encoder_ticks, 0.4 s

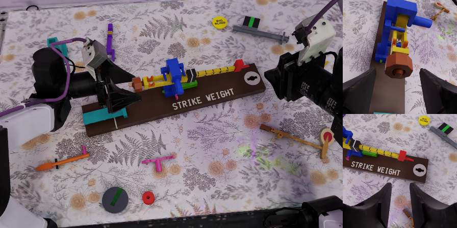R joints 8 52 49 -21 -15 -6, 301 -221 244, 84 37 -39, 40 -92 0, 28. L joints -10 98 46 32 68 5, 347 89 139, 20 -97 -12, -95 -22 23, 62. Camera -47 19 813, 42 -2 -91, -7 -100 -1
2142,2636,2607,1808,1880,1983,28,1931,3166,2572,2413,2817,2108,62

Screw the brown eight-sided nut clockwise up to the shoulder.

2142,2636,2607,1808,1880,1983,29,1955,3246,2637,2409,2845,1509,63
